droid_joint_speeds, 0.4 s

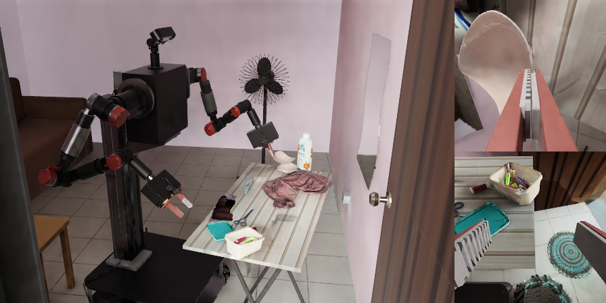R joints 67 -69 -70 -135 28 64 2, 317 -404 150, 78 1 -62, 0 -100 -1, 70. L joints -97 -72 122 -126 0 100 48, 444 385 103, 47 5 -88, -87 -10 -48, 1. Camera 950 -1673 888, -32 88 -34, 94 35 0

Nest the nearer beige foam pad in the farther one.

[0.00, 0.00, 0.00, 0.00, 0.00, 0.00, 0.00, 0.00, -0.11, 0.13, -0.19, 0.21, -0.27, -0.20, 0.19, 1.00]
